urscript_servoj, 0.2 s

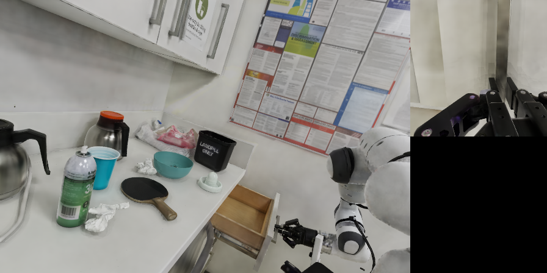R joints -52 79 -25 -83 101 81 -68, 410 -446 -119, 87 44 -21, 19 8 98, 15. Camera 42 511 407, 70 -68 -22, -62 -73 28
servoj([-0.8996, 1.3702, -0.4353, -1.4415, 1.7590, 1.4158, -1.1858])
rq_move(212)

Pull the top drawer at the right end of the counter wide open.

servoj([-0.9807, 1.3987, -0.4769, -1.4061, 1.7088, 1.3462, -1.2105])
rq_move(255)
